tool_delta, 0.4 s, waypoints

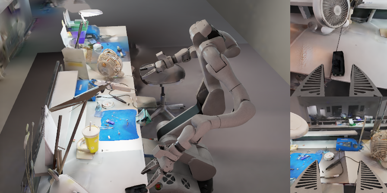R -21 1046 1824, -91 39 -12, -12 3 99, 119. L 5 1159 956, -65 74 -18, -26 0 96, 83. Camera 1246, 0 56 83, 100 0 0

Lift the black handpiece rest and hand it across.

L476502557500499499501
